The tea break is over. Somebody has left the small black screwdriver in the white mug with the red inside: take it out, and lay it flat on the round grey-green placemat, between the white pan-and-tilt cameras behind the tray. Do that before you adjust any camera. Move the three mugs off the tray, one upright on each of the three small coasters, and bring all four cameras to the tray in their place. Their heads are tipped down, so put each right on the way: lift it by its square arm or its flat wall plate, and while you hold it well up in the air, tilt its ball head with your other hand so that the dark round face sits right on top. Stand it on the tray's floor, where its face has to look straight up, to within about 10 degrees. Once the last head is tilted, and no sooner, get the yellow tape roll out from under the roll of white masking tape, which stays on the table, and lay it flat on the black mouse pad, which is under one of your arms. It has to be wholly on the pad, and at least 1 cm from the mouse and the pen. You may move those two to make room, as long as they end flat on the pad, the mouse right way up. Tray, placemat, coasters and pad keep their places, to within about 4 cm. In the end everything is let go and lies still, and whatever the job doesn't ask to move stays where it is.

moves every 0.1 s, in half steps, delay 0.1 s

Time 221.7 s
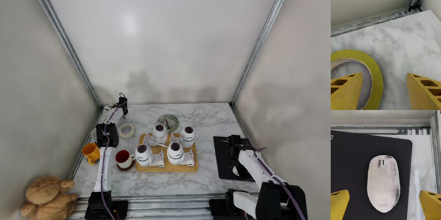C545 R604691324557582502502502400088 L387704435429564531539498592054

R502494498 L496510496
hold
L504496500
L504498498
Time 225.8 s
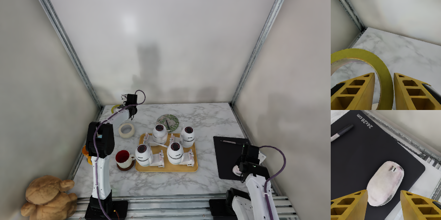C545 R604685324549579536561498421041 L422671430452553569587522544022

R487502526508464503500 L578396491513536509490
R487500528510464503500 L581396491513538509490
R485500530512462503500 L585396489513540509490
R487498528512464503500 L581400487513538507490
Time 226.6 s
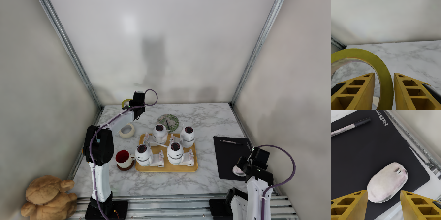C545 R604685325538580546579497439041 L447660426475551582595529510022

R486486534516460500500 L586404474511540505490
R488484534516460500500 L583404473509538505490
R488482534518460498500 L585402468509540505490
R488478534518460498500 L587398468508540503490
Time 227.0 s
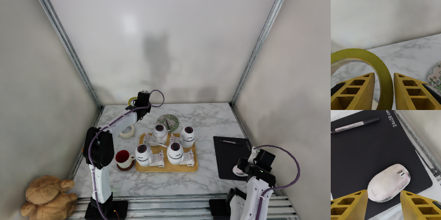C545 R603684325532580551586498449041 L460656423489552585594532493022

R488476534518462498500 L583392469512538501490
R490478533516468500500 L562390477514528498490
R489476531516470500500 L552394478514524498490
R489476529516474500500 L544398481514522496490
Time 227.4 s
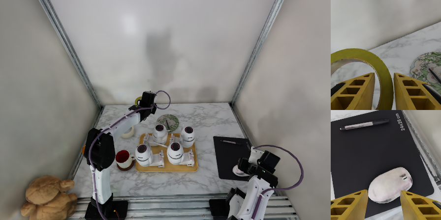C545 R603684326526579555591498459041 L470655420500554584591534478022

R491476527516476500500 L542400479514522496490
R491480525514478502500 L540404479514520496490
R491482523514480502500 L536402482514518496490
R491484523512482503500 L530400485515514494490
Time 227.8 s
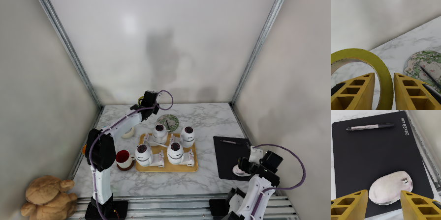C545 R603683327522578558594498467041 L476653417507555583588535469022

R490482521514484502500 L527402485515514494490
R490482521515484504500 L525408485513512494490
R492482521515486504500 L525408485513512494490
R490482521513486505500 L525406487515512492490
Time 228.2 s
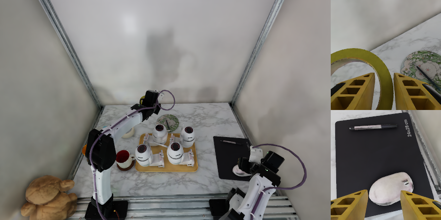C545 R603683328520578559596498471041 L479651416510555583587536466022

R490484519512488503500 L521410488515510492490
R494488515510492501500 L515414490513508494490
R497492510508496501500 L509414491515506494490
R501494506 L509414493515506492490
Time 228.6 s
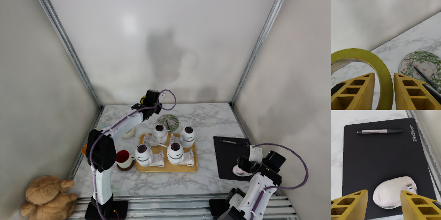C545 R601681329515576563597501475041 L481650416512555583586536464022

R504494504 L507418493515506492490
R504496504 L507416493515506492490
R504498502 L507420493515504492490
L506436495511504495490
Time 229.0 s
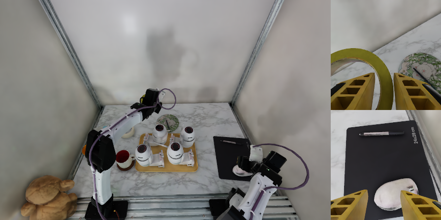C545 R601681330515575564597502476041 L482646416514553584586536463022

L504466496506502497490
hold
L500522502
L500526502
